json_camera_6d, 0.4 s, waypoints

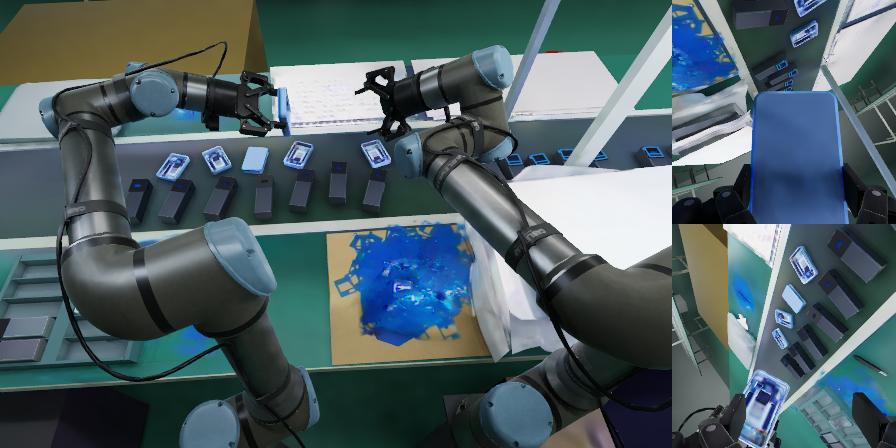R 61 -252 889, -69 6 72, 31 92 23, 88. L -121 -265 907, 90 5 44, -3 -98 19, 74. Camera 1047, -2 -57 -82
{"right": {"position": [0.061, -0.252, 0.889], "rotation": [0.651, -0.384, 0.655, 0.315, 0.922, 0.227], "gripper": 0.088}, "left": {"position": [-0.121, -0.265, 0.907], "rotation": [-0.441, 0.182, 0.879, -0.032, -0.982, 0.187], "gripper": 0.074}}

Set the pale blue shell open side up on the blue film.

{"right": {"position": [-0.043, -0.265, 0.927], "rotation": [0.481, 0.040, 0.876, 0.064, 0.995, -0.081], "gripper": 0.088}, "left": {"position": [-0.121, -0.265, 0.907], "rotation": [-0.441, 0.184, 0.878, -0.033, -0.981, 0.189], "gripper": 0.034}}
